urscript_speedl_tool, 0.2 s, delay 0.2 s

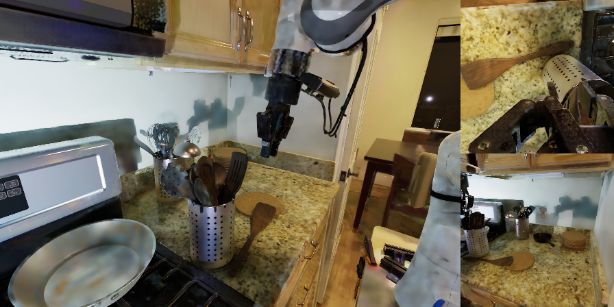R 96 161 512, -16 98 -8, -63 -16 -76, 30. Camera 452, 1 31 95, 100 -2 0

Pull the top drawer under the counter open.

speedl(in_tool([0.022, -0.109, 0.038, -0.11, 0.11, 0.54]), a=5)
rq_move(254)
